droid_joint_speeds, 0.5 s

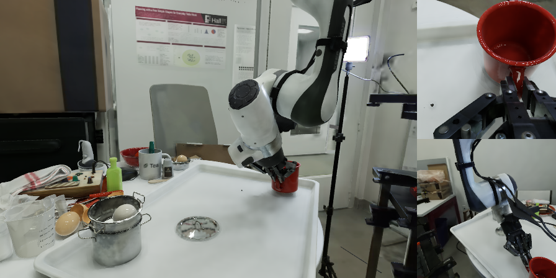R joints -15 40 -1 -125 -78 135 -23, 428 -242 69, -16 -68 -72, -98 18 5, 13. Camera 345 485 323, 38 -90 -20, -92 -39 1

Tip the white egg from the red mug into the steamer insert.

[0.00, 0.06, 0.00, 0.03, -0.02, 0.01, 0.03, 1.00]
